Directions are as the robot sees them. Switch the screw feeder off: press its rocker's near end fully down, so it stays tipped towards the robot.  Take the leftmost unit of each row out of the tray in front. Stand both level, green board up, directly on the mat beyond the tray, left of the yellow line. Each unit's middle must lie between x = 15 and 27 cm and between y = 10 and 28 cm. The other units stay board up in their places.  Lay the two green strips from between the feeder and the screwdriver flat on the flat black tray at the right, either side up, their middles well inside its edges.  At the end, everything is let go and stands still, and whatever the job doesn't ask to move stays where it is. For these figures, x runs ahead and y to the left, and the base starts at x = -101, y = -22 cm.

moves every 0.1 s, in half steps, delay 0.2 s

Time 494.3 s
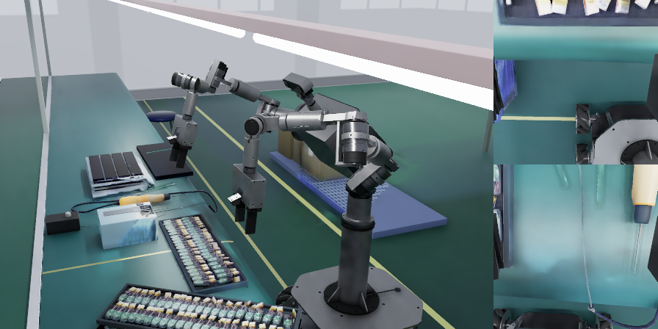C520 R432655685475596487459501591072e461596763 L496665577492600498462499593072e567580554 E500533

B519506500
B519506500
B518506500
B518505500
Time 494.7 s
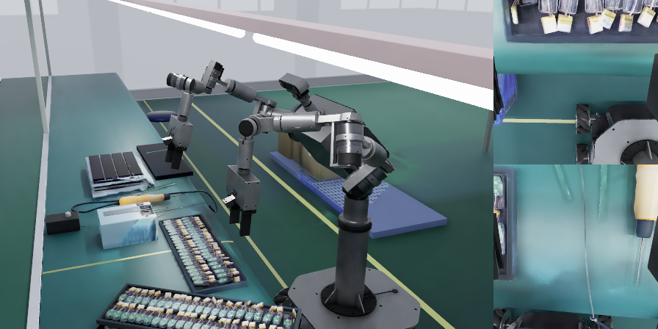C520 R428655682475596487459501591072e457596760 L492665574492600498462499593072e563580551 E500533

B518505500
B518505500
B518506500
B518506500
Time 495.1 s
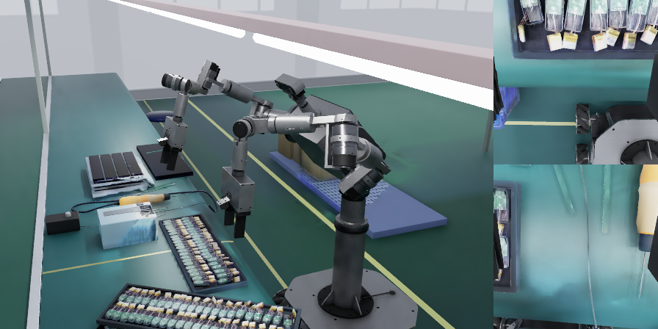C520 R424655679475596487459501591072e453596757 L488665571492600498462499593072e559580548 E500533

B518506500
B518505500
B519505500
B519505500
